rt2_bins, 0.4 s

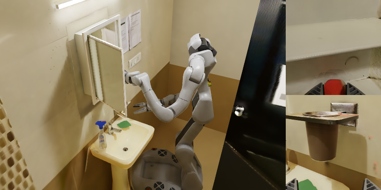R 454 -187 103, 94 22 -25, 23 -97 0, 85. L 622 -14 526, 73 -58 -36, -62 -78 0, 28. Camera 142 1563 1474, 11 -82 -56, -99 -14 0

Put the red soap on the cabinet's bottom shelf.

0 136 136 129 128 128 126 72 132 127 123 128 128 128 255
